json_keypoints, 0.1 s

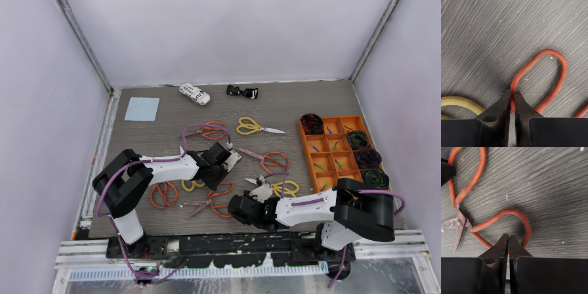R 131 -15 22, 55 31 -77, -36 -75 -56, 0. L 233 47 17, 27 -29 -92, -72 -69 0, 7. Camera -169 -4 955, 51 3 -86, 2 -100 -3
{"right": {"points": [65.2, -52.8, 115.0, 134.6, -7.6, 27.6, 127.5, -22.6, 16.5]}, "left": {"points": [199.9, 82.0, 127.5, 222.9, 38.0, 17.5, 242.1, 56.4, 17.4]}}

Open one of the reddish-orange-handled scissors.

{"right": {"points": [64.8, -51.8, 115.4, 133.5, -5.9, 27.8, 126.1, -21.3, 16.3]}, "left": {"points": [200.1, 81.9, 131.2, 226.5, 40.2, 21.3, 240.9, 54.1, 21.4]}}
